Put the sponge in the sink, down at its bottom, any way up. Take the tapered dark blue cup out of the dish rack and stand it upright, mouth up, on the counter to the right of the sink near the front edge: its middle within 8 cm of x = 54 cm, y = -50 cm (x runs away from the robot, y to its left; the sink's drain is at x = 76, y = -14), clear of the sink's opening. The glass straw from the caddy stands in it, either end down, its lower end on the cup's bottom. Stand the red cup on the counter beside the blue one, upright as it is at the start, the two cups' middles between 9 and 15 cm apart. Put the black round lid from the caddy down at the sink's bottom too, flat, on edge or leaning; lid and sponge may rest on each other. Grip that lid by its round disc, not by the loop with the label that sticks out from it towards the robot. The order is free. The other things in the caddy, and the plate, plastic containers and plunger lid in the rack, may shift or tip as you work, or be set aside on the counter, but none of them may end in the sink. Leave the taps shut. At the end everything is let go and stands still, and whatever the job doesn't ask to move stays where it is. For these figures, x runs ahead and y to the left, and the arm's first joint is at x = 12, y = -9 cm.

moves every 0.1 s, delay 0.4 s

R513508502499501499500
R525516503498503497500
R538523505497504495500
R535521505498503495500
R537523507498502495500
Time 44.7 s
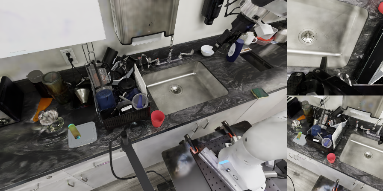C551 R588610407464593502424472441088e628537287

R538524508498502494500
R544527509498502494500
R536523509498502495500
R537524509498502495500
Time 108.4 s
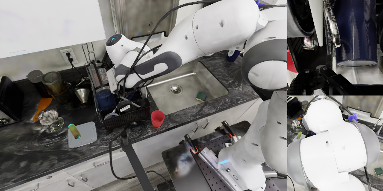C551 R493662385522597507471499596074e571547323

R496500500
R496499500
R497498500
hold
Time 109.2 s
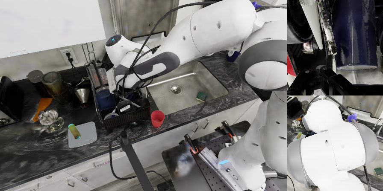C551 R492663385521598507473499596074e571547324

R502500500499500499460
R502500500499500499460
R502500499499500499460
R501500499500499499460
R501500499500499499460
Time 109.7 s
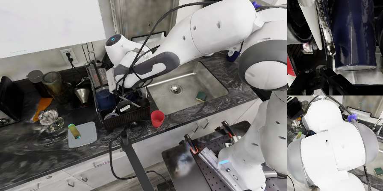C551 R492663385521598507473499596070e570547324

R501500499500499499460
hold
hold
hold
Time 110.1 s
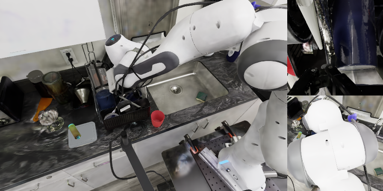C551 R492663385521598506473500596062e570547324

hold
R500476501
R500451502
R501428504500499501490
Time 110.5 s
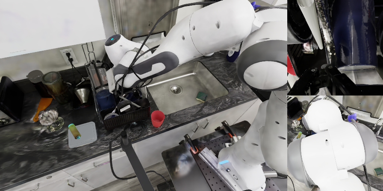C551 R492663385522597506473500596062e570547324

R502412505501498503490
R503429504501498504490
R509429505501495507490
R515430507501493509490
R520424509501490511490
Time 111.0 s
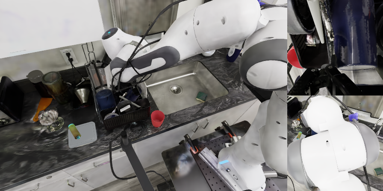C551 R491651385523597505473502596062e573546323

R523416508501489514490
R520436504500492511490
R515460500500495508490
R510484496499498505490
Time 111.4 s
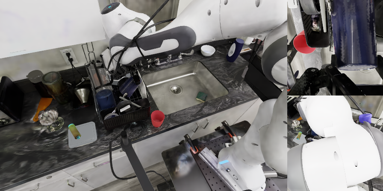C551 R493629387515599507466499594062e583540320

R505499496499499503490
R503502497
R501500499
R500497500500500503490
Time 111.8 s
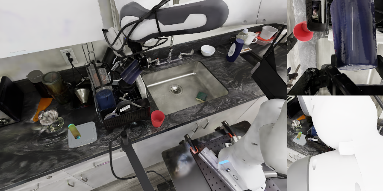C551 R497615388509599508461496592062e591537318

R500496501501500503490
R500496501
R500498500
hold
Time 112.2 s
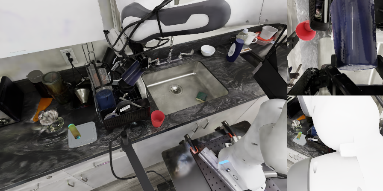C551 R497617388509599507460497592062e592537317

hold
hold
hold
hold
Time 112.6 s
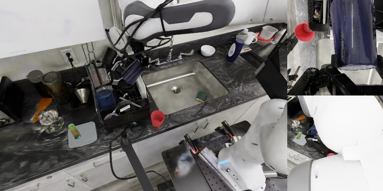C551 R498615388507599508460496592062e593537317

hold
hold
hold
hold
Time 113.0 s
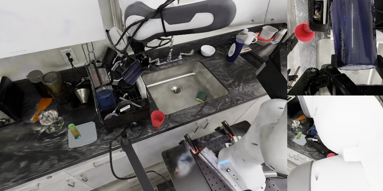C551 R498616387506599508460496592062e594536317

R513501507499495500490
R527503513498490501490
R539504518497486501490
R536503514497488502490
R539502512497487502490
R540502510497486503490
R544503511496484503490
R536503507497487502490
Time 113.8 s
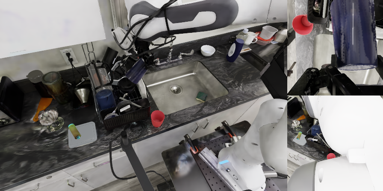C551 R505617393506600507451497587062e596536317

R537504508496486502490
R538506508496485502490
R542508511495483502490
R533506508496488502490
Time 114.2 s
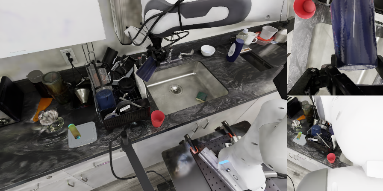C551 R516618398504600504440499580062e602535316

R534507508495487502490
R535508508495485501490
R539510510494483501490
R544512512493483500490
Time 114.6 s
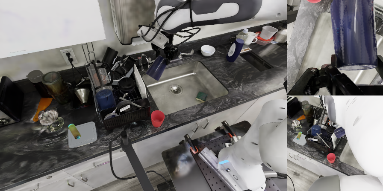C551 R527620402503600501429502570062e607534315

R546514512492482500490
R545513510492483500490
R544515509491482499490
R544516509490482498490
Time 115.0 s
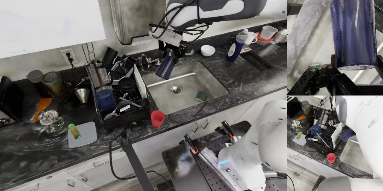C551 R537623406503600496419504559062e609534315

R541517508490483497490
R541519510490482496490
R541520511489482496490
R539518511490483496490
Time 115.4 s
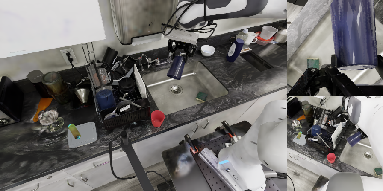C551 R550627410503600491410507543062e610534317

R540517513489483496490
R541516514489482496490
R539514515489483496490
R540515516489483496490
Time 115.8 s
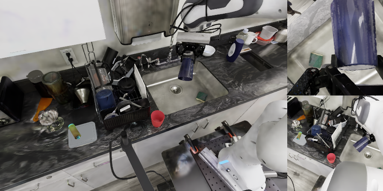C551 R563633414507598484404511526062e608535320

R541516516489483495490
R540515516489483495490
R541515516489483495490
R544515517489482494490
